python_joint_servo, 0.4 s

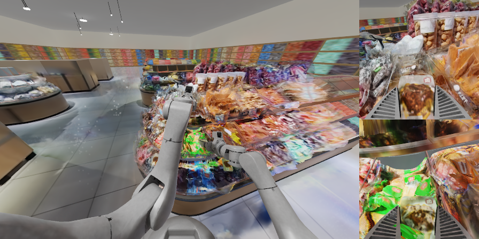R joints -57 -17 -3 -123 37 -57 -16, 612 -174 980, 80 18 -57, 12 -98 -15, 65. L joints 28 -22 27 -119 23 77 1, 702 -50 1272, 93 -19 -32, -22 -97 -7, 64. Base. Camera 53 25 1551, 84 -1 -55, 0 -100 1
right.servo_j([-0.991, -0.295, -0.045, -2.152, 0.654, -1.003, -0.284])
right.gripper.move(0.065)
left.servo_j([0.495, -0.387, 0.473, -2.079, 0.397, 1.339, 0.024])
left.gripper.move(0.064)
base.move(0.000, 0.000, 0.000)

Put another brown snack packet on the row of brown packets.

right.servo_j([-0.994, -0.309, -0.030, -2.192, 0.664, -1.027, -0.280])
right.gripper.move(0.064)
left.servo_j([0.495, -0.388, 0.442, -2.009, 0.379, 1.266, 0.031])
left.gripper.move(0.063)
